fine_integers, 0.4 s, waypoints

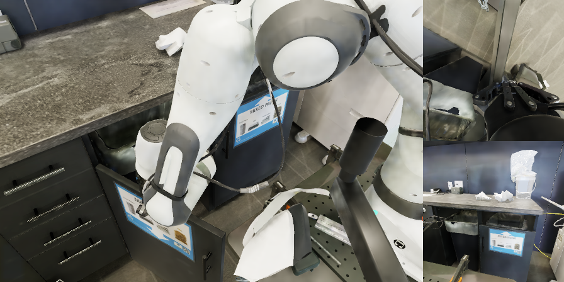R 407 410 -202, 17 9 -98, -51 86 -1, 0. Camera -100 553 581, 58 -40 -71, -57 -82 0
40658,41006,-20153,-7825,28462,661,0

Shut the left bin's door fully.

42740,31083,-19367,-5728,28680,586,4
